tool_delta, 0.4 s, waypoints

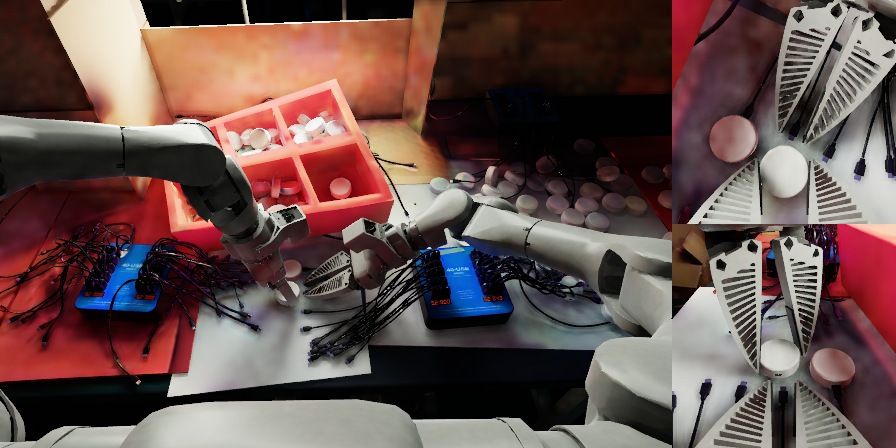R -67 782 494, -81 58 -8, -10 -1 99, 21. L -116 769 483, 18 98 10, 50 0 -86, 47. Camera 801, -2 76 65, 100 2 0

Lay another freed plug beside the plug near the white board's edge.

R497499500500500501482 L500500500500500500490
